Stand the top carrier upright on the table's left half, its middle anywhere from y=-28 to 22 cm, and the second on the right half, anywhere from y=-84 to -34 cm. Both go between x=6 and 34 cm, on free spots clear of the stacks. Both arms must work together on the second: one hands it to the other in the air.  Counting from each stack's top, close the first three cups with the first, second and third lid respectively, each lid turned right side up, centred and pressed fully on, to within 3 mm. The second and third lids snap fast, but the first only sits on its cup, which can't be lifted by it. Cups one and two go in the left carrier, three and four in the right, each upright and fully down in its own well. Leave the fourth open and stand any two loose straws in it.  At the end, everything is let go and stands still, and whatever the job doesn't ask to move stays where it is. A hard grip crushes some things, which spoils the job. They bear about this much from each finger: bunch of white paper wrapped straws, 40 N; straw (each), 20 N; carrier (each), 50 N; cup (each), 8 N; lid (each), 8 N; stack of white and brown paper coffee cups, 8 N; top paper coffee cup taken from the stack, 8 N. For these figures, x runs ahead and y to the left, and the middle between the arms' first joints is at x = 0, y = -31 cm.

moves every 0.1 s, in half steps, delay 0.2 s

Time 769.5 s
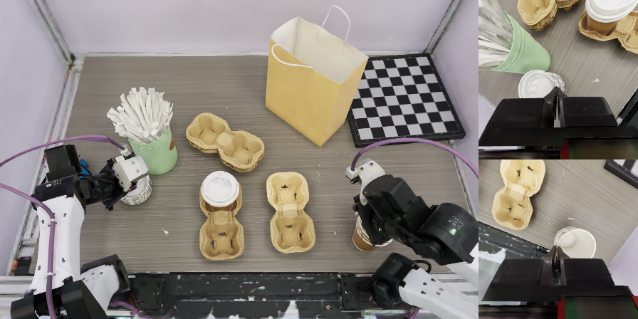C561 R566701324484582555590489542004 L438710353558563552549524416002

R504490497499500497500
R504478497
R503466495
R506450494
R508444490496500495500
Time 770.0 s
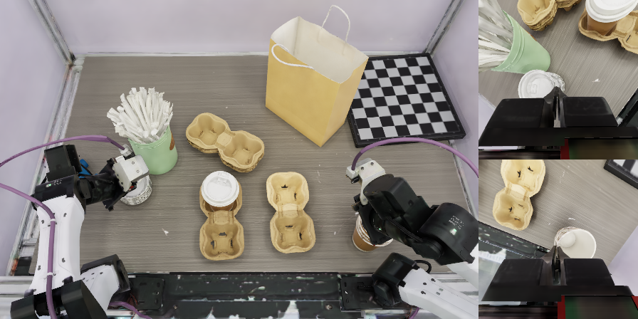C561 R566699325483581556590490542004 L438710353558563552549524416002

R513434489493502492500
R515428485491502491500
R511418488493504492500
R510414490494506494500
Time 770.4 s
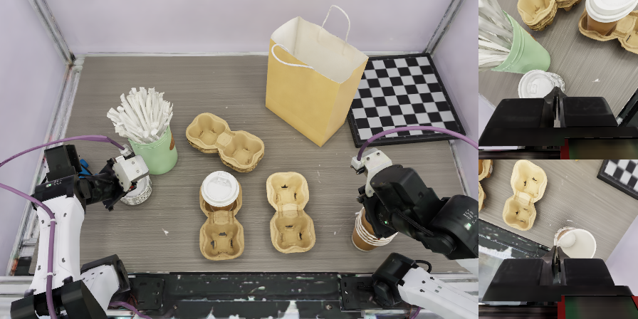C561 R565686325483581556590490542004 L438710353558563552549524416002

R485424490497502494500
R463436489498496495500
R441464483498490492500
R434482487499492490500
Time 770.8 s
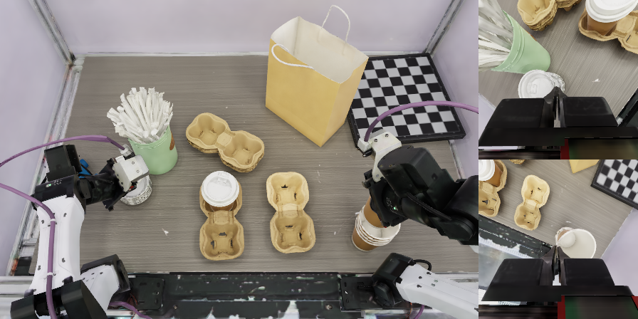C561 R561674325479580556589492545004 L438710353558563552549524416002

R437492490501498489500
R435498494503498490500
R431500496506498494500
R429502497506496497500
